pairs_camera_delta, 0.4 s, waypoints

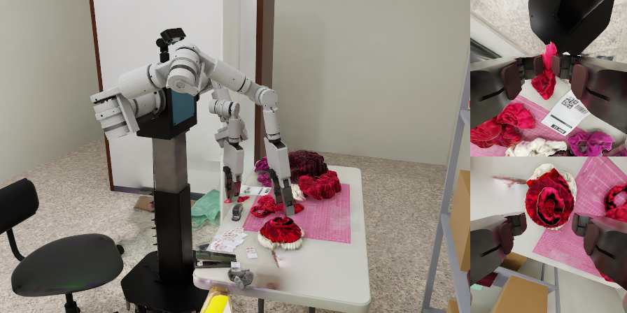R 194 200 1662, 17 92 37, -21 -33 92, 101. L -16 207 2042, -4 94 33, -35 -32 88, 27. Camera 900, 0 -94 -34

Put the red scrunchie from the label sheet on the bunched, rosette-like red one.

R: position x=+0 y=+0 z=+0 rotation rx=+0.0 ry=-0.1 rz=+0.0 | L: position x=+0 y=-3 z=+6 rotation rx=-0.4 ry=+9.5 rz=+4.1 grip=-1
